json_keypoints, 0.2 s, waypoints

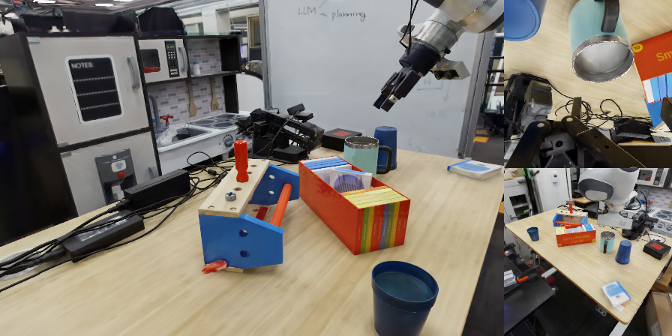R 577 -266 199, 44 38 -81, -53 84 11, 77. Camera 302 567 360, 61 -70 -36, -76 -64 -5
{"arm": {"points": [524.6, -312.1, 296.8, 603.2, -307.3, 193.9, 551.5, -225.4, 204.4]}}

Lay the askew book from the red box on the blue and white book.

{"arm": {"points": [522.6, -197.2, 315.7, 573.4, -220.3, 198.7, 538.4, -129.1, 206.6]}}
